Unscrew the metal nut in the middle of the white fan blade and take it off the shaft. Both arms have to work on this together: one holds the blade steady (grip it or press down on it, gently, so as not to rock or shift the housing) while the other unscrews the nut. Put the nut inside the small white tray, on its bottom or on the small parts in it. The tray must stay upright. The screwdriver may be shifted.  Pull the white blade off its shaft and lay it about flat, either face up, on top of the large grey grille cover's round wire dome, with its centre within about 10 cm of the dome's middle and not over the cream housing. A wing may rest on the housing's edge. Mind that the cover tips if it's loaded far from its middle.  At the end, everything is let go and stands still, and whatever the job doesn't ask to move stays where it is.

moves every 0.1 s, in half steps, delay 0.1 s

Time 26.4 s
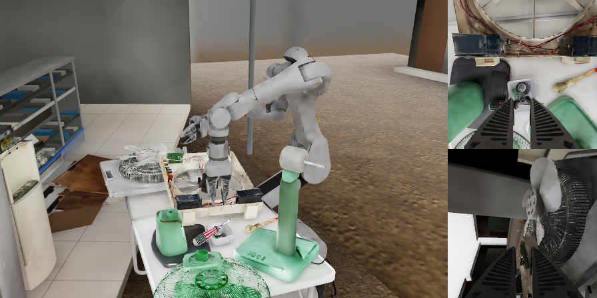C520 R444667753438524425507597524029e576654822 L495681604500600500596500527033e567550615

done
